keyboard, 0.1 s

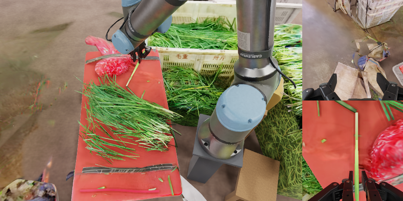R -60 721 714, 0 100 0, -95 0 32, 22. L -322 266 -338, -47 87 14, 29 1 96, 87. Camera 1120, 0 83 56, 100 -1 0

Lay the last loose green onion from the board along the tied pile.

R> f1 w1 x1
